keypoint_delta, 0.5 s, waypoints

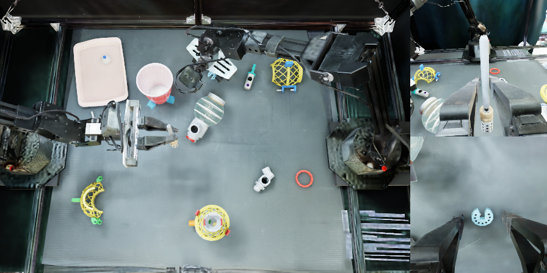R 30 921 460, 0 100 0, -76 0 65, 47. L -67 726 209, 100 -1 0, 0 -2 -100, 5. Camera 934, 1 96 27, 100 -1 0

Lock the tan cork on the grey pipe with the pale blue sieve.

R500500500464500530536500470 L500500500500500505500500496
